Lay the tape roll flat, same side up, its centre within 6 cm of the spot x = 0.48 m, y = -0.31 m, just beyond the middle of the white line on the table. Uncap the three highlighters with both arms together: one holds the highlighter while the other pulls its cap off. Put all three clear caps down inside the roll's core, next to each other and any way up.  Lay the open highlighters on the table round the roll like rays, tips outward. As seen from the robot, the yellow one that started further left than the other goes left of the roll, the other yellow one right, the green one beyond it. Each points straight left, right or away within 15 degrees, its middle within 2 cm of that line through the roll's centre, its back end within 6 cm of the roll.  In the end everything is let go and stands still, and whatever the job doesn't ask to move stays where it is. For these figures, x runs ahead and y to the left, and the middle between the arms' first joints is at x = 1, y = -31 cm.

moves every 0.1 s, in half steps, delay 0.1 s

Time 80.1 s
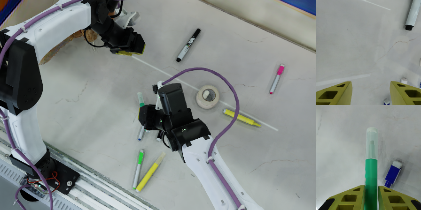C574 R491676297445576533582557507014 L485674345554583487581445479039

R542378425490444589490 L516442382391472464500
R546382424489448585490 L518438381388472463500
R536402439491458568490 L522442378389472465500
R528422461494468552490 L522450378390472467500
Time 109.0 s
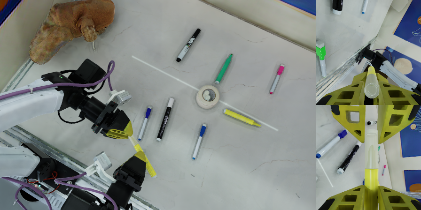C574 R489663267544527586537408511014 L484662277580531448546413519014

L500502500501500502487
L500502500501500502487
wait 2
R504504495498500497490 L500502507503498501490
R509506492495498491490 L499502514506498499490
R522516482488498484490 L498502529512496500490
R534526471483498475490 L500502544518492499490
R547534461477498465490 L501504557524490498490
R559544450472496456490 L500504572527488498490
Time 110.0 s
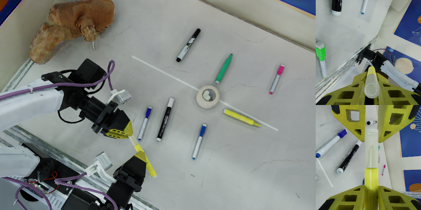C574 R490663267544527586536407511014 L484662278580531448546413517014

R564548447467496452490 L501504581530486496490
R551544452470496460490 L504502570527490496490
R533532465478498474490 L501512553521494500490
R524528470482498481490 L498514545517494502490
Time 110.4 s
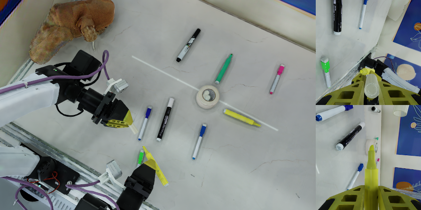C574 R497667261549526583517404520014 L484661286583534456542410511014

R519524477486498487490 L501514537514496504490
R512520481486498492490 L499512531512496505490
R509516483487498494490 L500510528511498503490
R505514485488498495490 L499510526511498503490
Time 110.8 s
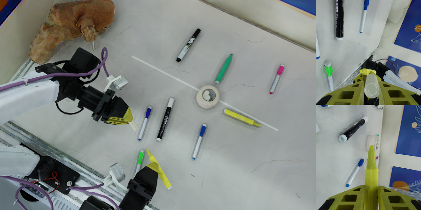C574 R499668260550526583512403523014 L484662288584535458542410509014

R505514485488498495490 L499512526509496504490
R505514485488498495490 L498512524506496503490
R506514487491500496490 L499510519506498503490
R505510493492500498490 L501506513
